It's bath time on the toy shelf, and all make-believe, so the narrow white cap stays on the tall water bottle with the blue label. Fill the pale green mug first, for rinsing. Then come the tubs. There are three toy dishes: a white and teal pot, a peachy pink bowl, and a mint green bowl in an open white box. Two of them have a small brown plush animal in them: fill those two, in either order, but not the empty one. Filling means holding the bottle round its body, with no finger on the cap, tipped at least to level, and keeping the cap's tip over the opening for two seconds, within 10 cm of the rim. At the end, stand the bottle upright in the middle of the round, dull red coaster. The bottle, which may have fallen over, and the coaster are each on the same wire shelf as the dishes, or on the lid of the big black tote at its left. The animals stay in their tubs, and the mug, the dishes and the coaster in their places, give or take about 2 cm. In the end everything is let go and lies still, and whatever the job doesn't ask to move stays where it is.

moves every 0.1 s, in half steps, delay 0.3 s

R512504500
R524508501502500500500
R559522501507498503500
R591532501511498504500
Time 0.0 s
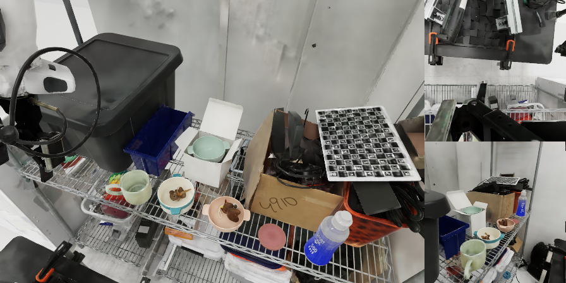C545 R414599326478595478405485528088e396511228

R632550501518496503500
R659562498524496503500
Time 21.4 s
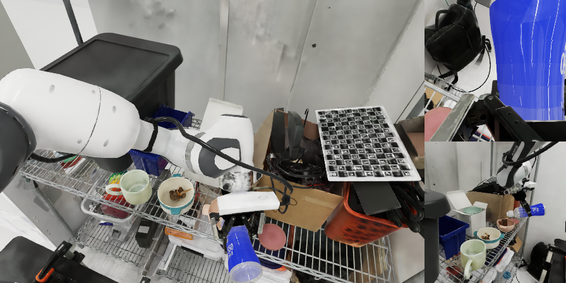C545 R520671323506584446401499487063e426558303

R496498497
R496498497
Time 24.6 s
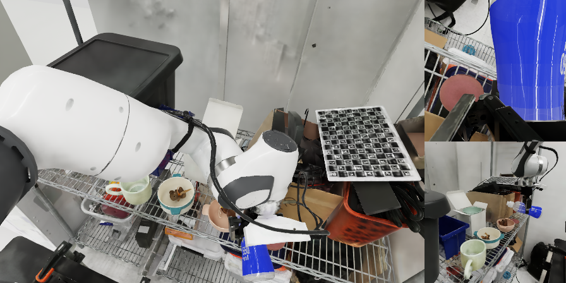C545 R530672328495600494401494489063e439548288

R554504537583508504490
R559506542581510501490
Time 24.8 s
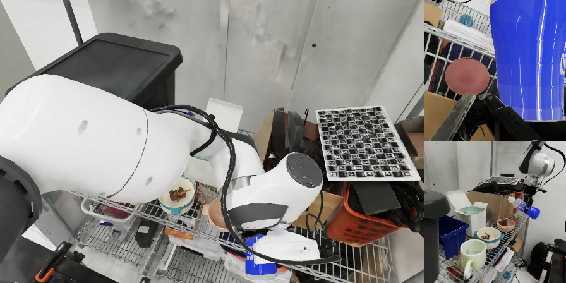C545 R533671331491598516401493489063e445545282

R566508551582510499490
R570514560582510499490
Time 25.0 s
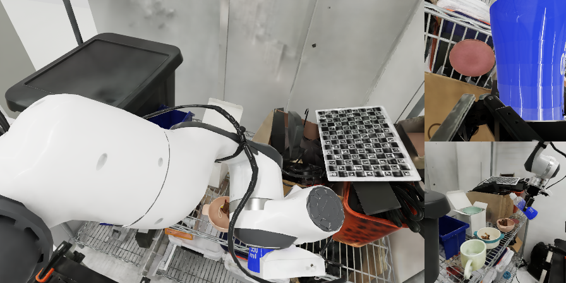C545 R536670334489592537401492490063e450545275

R573522567580510497490
R576528570576512494490
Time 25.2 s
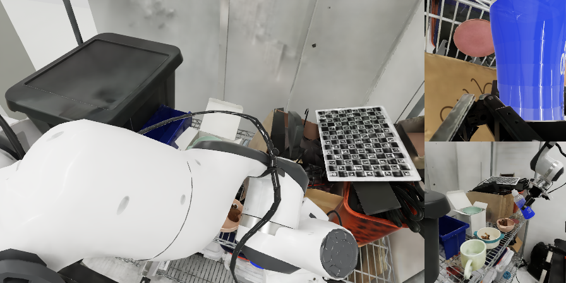C545 R539668337490582556401493492063e455546270

R568538558567512492490
R560544548557510489490
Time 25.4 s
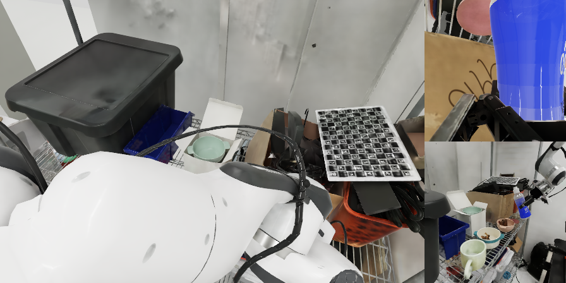C545 R542667341491569572400493494063e460549265

R549544530543508488490
R542542516531508488490
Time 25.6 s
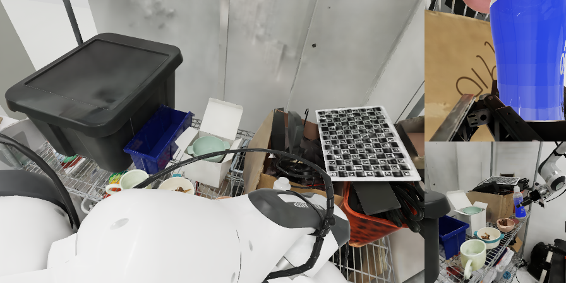C545 R545666345493558581400494495063e464553262

R533536506520506492490
R529530499514504492490
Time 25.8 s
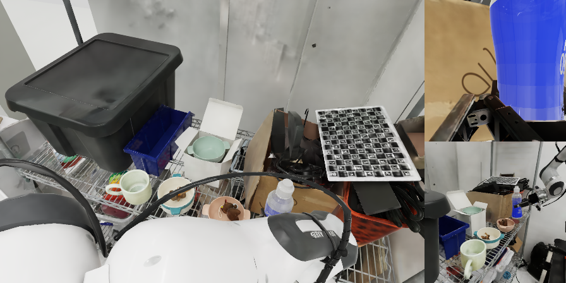C545 R548668350496543590400496497063e468560260

R523526496509504494490
R522526494507504493490
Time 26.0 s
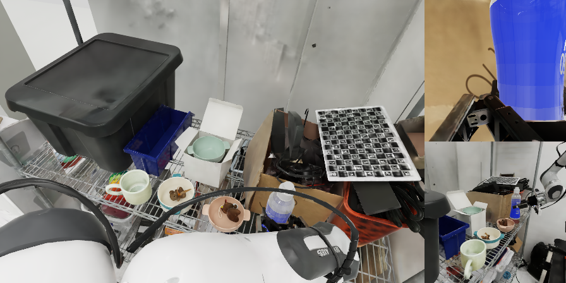C545 R549669352498537593400497499063e470564259

R518528491505504495490
R518530489505502495490
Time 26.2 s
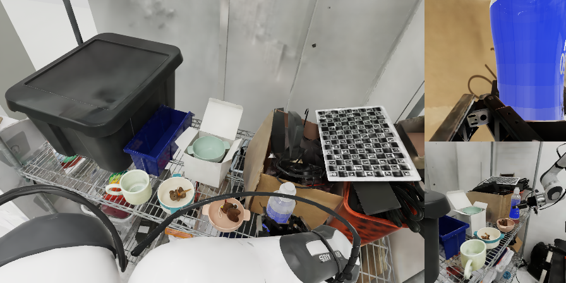C545 R550669353498535594400497499063e471565259

R514530490505502497490
R512524492
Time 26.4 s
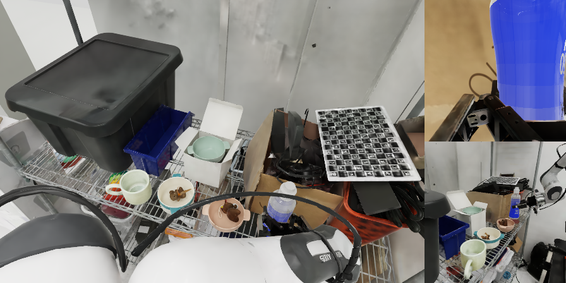C545 R550669353498535594400498499063e471566259

R507514495
R504504501
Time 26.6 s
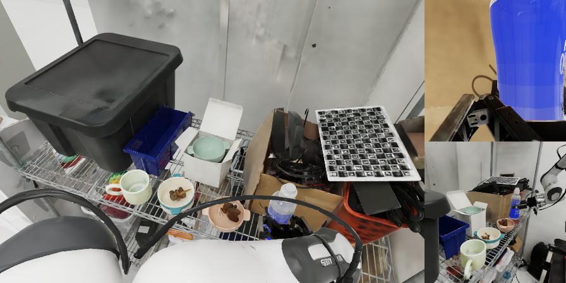C545 R551670353499534594400499500063e471567258

R500496502
R497492504
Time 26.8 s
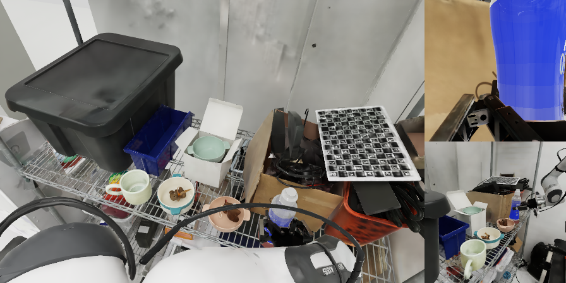C545 R552673352500532595400500500063e472569258

R496496501
R494498501
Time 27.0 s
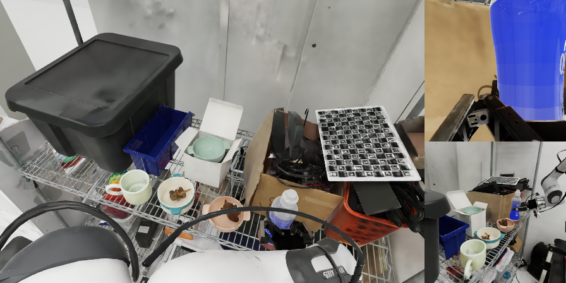C545 R553673352500532595400500500063e473571258

R494498501
R494498499
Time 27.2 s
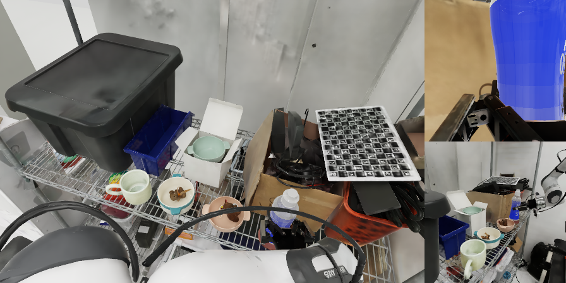C545 R553673352500531595400500500063e473571258

R496498497
R496498497
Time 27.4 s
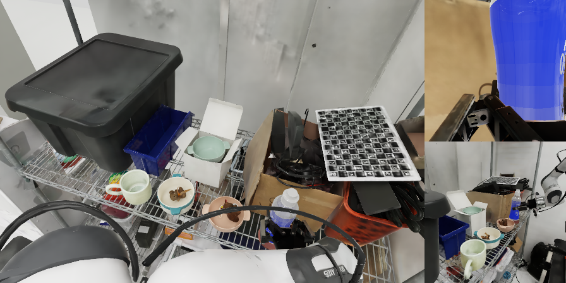C545 R553673352500531595400500500063e473571258

R496498497
R496498497
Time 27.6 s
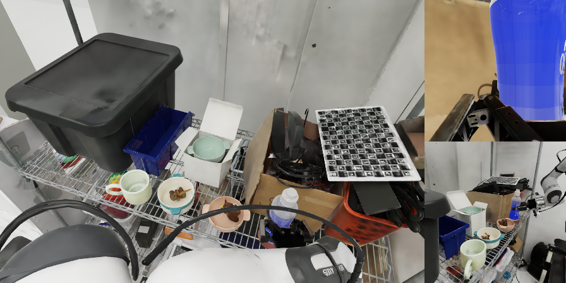C545 R553673352500532595400500500063e473571258

R496498497
R494500497
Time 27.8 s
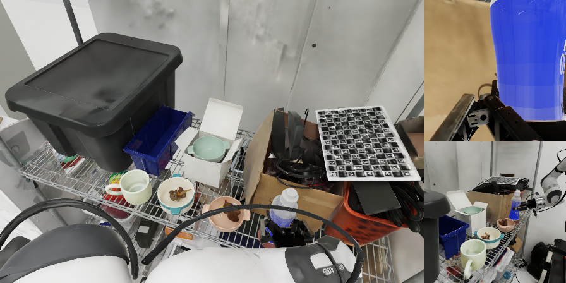C545 R553673352500532595400501500063e473570259

R494500497
R496500499
